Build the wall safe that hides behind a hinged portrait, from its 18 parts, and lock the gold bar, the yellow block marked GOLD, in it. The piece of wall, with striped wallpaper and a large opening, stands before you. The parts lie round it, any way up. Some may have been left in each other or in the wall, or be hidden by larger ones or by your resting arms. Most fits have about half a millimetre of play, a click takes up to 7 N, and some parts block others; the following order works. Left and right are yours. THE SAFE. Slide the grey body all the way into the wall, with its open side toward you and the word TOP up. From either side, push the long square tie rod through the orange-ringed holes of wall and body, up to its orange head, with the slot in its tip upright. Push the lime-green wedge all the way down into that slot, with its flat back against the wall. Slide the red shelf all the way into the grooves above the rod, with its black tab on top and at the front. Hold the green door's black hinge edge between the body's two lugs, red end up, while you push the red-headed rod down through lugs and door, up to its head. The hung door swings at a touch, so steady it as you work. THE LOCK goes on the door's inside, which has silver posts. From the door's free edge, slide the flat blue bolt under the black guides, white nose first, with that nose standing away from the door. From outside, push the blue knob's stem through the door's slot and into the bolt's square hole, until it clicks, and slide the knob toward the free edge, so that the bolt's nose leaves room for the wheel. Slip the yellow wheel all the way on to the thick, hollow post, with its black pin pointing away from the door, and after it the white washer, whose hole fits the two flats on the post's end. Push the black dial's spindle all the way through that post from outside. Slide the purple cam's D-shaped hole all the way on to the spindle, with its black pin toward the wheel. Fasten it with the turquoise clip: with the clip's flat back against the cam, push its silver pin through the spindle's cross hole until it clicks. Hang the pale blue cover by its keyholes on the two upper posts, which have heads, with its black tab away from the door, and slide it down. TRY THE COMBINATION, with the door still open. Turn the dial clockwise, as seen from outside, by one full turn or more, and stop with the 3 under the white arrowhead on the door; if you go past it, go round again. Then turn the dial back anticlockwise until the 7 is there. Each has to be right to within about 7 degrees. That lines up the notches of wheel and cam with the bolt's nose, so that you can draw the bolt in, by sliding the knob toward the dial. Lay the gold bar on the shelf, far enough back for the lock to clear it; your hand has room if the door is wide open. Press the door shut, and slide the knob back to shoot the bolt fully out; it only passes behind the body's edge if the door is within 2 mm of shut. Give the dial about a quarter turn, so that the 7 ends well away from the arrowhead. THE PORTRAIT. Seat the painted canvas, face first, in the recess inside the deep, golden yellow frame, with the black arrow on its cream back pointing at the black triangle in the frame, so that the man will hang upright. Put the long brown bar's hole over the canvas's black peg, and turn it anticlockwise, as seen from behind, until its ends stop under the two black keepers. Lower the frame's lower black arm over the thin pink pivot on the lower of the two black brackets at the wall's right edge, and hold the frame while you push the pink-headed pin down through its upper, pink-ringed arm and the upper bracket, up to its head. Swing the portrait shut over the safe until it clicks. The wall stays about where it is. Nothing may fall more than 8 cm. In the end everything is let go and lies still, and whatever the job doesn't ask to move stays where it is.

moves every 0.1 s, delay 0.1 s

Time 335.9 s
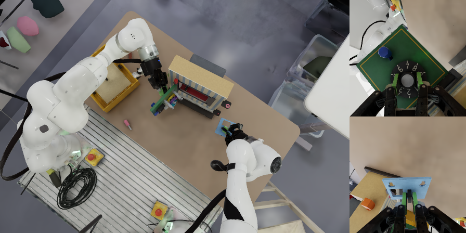C583 R560792269463581545467534412009e529685150 L485769308536531412542579545033e391707282

R485490495509485494491
R485490495509485494491
R484490496509485494491
R485490496510486494491
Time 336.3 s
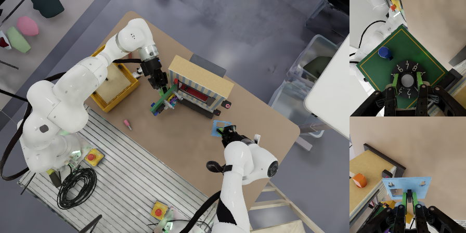C583 R553788267459579547491548413009e521683148 L485769308536531412542579545033e391707282

R483491496510486494491
R483491497510486494491
R484490498510486493491
R485490498510486493491
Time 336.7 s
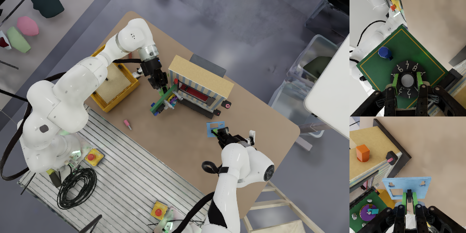C583 R546784266456576549515560421009e513681147 L485769308536531412542579545033e391707282

R484490499510486493491
R484491500511486494491
R485491501511486494491
R486491501511486493491
